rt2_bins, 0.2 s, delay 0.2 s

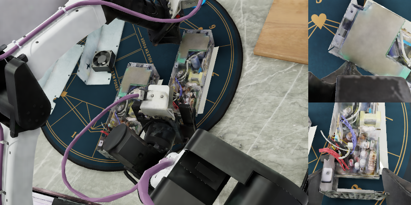R 318 17 50, 97 -4 -25, -3 -100 2, 66. L 506 42 64, 26 -56 -79, -92 -38 -4, 0. Camera 5 -206 701, 42 36 -83, 19 -93 -31

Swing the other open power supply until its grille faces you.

0 128 128 126 129 127 130 95 128 128 128 128 127 129 255
